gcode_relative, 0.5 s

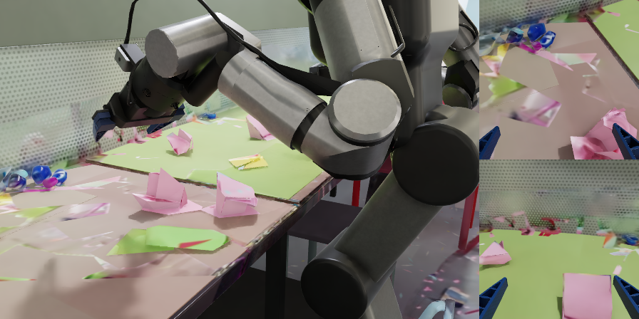R 345 -318 180, 94 25 -23, 26 -97 1, 101. L 336 321 162, 78 -20 -59, -27 -96 -2, 101. Camera -302 913 373, 53 -80 -29, -83 -55 0

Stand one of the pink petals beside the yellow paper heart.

T1 G91 G1 X19.9 Y-5.8 Z-10.0 A-15.2 B12.3 C3.3 S95.8
